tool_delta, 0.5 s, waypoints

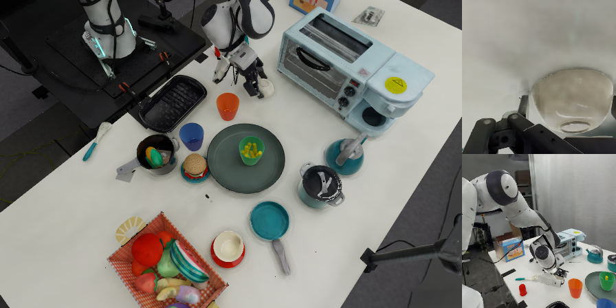R 127 870 717, 55 83 -12, 19 1 98, 87. Camera 880, 1 89 45, 100 -1 0

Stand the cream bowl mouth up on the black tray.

R501500501500500500461
